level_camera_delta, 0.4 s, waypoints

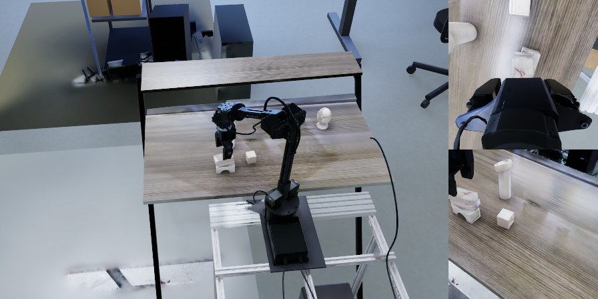R -3 998 983, 0 100 0, 36 0 -93, 55. Camera 1090, 0 71 70, 100 0 0

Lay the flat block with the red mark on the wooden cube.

R500530499499500500501
